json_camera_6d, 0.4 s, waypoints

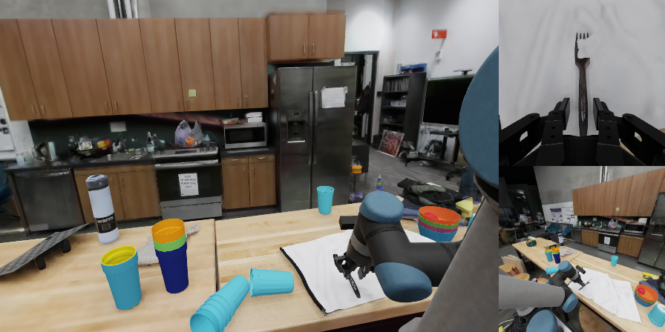R 289 296 702, 8 74 66, 100 -3 -8, 29. Camera 540, -6 -96 -27
{"arm": {"position": [0.289, 0.296, 0.702], "rotation": [0.040, -0.667, 0.744, 0.996, -0.032, -0.083], "gripper": 0.029}}

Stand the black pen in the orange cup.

{"arm": {"position": [0.293, 0.324, 0.712], "rotation": [0.030, -0.667, 0.745, 0.997, -0.036, -0.073], "gripper": 0.029}}
